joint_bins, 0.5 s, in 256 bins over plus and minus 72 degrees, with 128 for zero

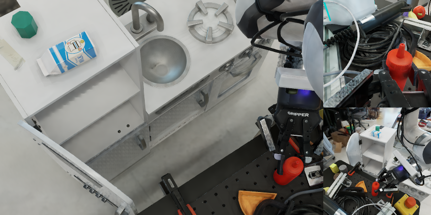R joints -1 38 -22 -124 22 91 -6, 249 -54 -31, -74 55 -38, 60 80 0, 32. Camera 228 231 760, 29 -17 -94, -51 -86 0

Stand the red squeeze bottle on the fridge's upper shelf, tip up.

128 119 126 127 130 121 134 1
